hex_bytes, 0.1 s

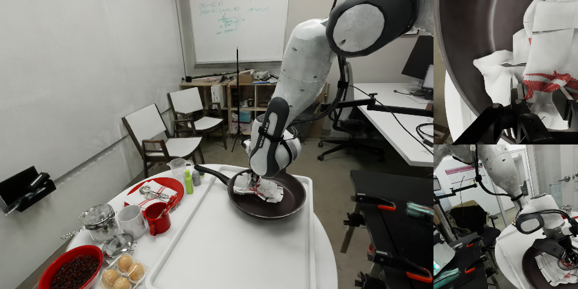R 125 570 747, -7 95 29, -28 26 -92, 38. Camera 627, -3 45 89, 100 7 0

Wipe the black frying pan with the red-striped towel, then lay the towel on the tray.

7EC81E7FD7D9806821FEC
